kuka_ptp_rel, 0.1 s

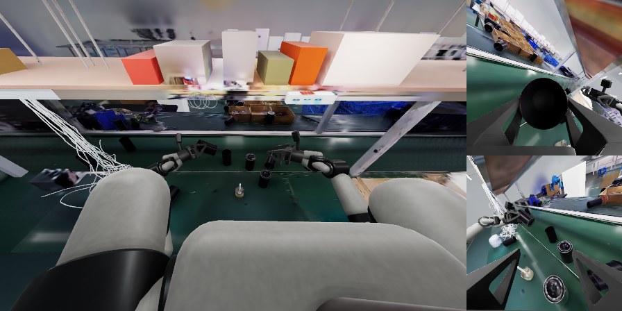R joints 13 34 9 -124 37 36 -49, 527 -129 246, 51 84 -20, 76 -55 -35, 89. L joints 8 20 19 -103 43 39 -51, 586 224 216, 72 -70 -3, -52 -57 64, 61. Torso joints 701. Base. Camera 63 58 673, 71 0 -71, 1 -100 1

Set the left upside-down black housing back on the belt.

R: PTP_REL {A1 -2.11, A2 -2.06, A3 -2.56, A4 3.18, A5 0.10, A6 -1.88, A7 -2.59}
R: GRIP(88.9)
L: PTP_REL {A1 0.53, A2 -2.36, A3 0.18, A4 0.37, A5 2.59, A6 0.00, A7 -1.14}
L: GRIP(20.2)
